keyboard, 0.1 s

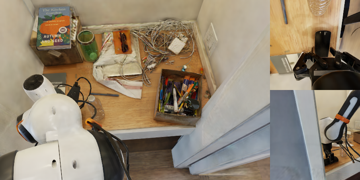R -336 920 327, 1 100 -1, -1 -1 -100, 74. Camera 943, 0 89 46, 100 0 0

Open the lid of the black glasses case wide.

> x40
